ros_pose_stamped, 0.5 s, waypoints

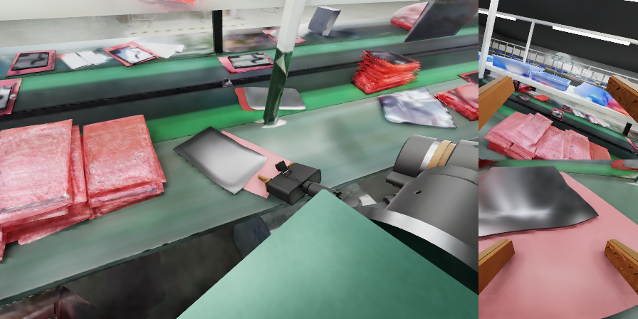R 357 -458 19, 89 -2 -45, -1 -100 1, 72. L 225 494 651, 96 -2 28, -10 -95 30, 72. Base. Head -41 50. Camera 90 -41 613, 47 -47 -75, -65 -76 6
right_pose: {position: {x: 0.3568, y: -0.4584, z: 0.0188}, orientation: {x: 0.851, y: -0.003, z: 0.526, w: 0.008}}
right_gripper: {position: 0.0720}
left_pose: {position: {x: 0.2255, y: 0.4935, z: 0.6506}, orientation: {x: 0.592, y: 0.089, z: 0.790, w: 0.133}}
left_gripper: {position: 0.0720}
base: {forward: 0.0000, left: 0.0000, turn_left: 0.000}
head: {pan: -0.714, tilt: 0.873}

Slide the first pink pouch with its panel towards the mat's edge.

right_pose: {position: {x: 0.3361, y: -0.4473, z: 0.0186}, orientation: {x: 0.847, y: -0.027, z: 0.531, w: 0.020}}
left_pose: {position: {x: 0.2255, y: 0.4935, z: 0.6506}, orientation: {x: 0.593, y: 0.089, z: 0.789, w: 0.133}}
base: {forward: -0.0001, left: 0.0000, turn_left: 0.000}
